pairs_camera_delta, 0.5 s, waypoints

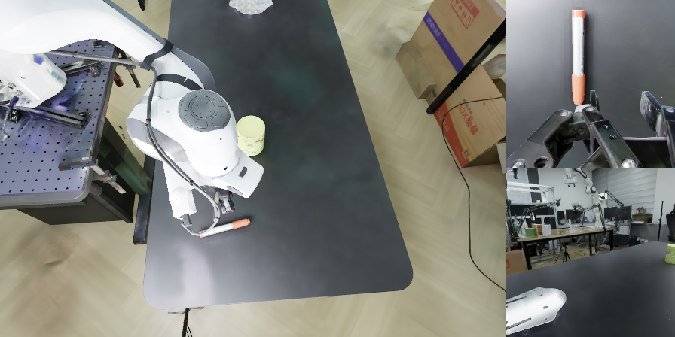R -71 70 700, -1 45 89, -29 -86 42, 47. Camera 768, 2 -46 -89

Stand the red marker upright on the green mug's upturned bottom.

position x=+3 y=+43 z=+4 rotation rx=-3.0 ry=-5.9 rz=+4.6 grip=-1
